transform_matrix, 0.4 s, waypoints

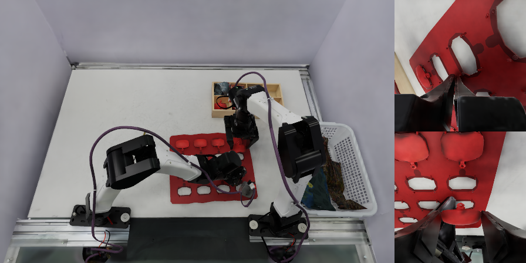R 274 -172 78, -1 0 -100, 12 -99 -1, 53. L 218 -157 17, 35 -62 -70, -65 38 -66, 0. Camera -184 -25 944, 51 1 -86, 5 -100 1
right matrix: 0.993 0.116 -0.010 0.274 0.116 -0.993 0.004 -0.172 -0.010 -0.005 -1.000 0.078; gripper: 0.053
left matrix: -0.674 -0.650 0.351 0.218 -0.688 0.378 -0.620 -0.157 0.270 -0.659 -0.702 0.017; gripper: 0.000

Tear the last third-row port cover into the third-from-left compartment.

right matrix: 0.993 0.115 -0.017 0.275 0.115 -0.993 -0.006 -0.172 -0.018 0.004 -1.000 0.079; gripper: 0.040
left matrix: -0.665 -0.677 0.315 0.209 -0.705 0.429 -0.565 -0.141 0.247 -0.597 -0.763 -0.007
